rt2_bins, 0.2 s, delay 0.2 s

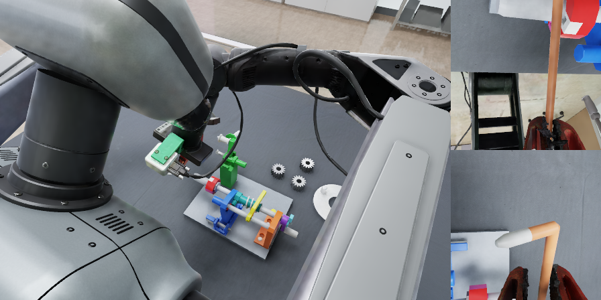R 243 60 258, -30 24 -93, 1 97 25, 10. L 339 79 198, -51 -31 -80, 28 -94 19, 3. Camera 4 -197 696, 57 33 -76, 50 -87 0

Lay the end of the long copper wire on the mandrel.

0 127 128 127 128 128 129 255 128 128 128 128 128 128 207
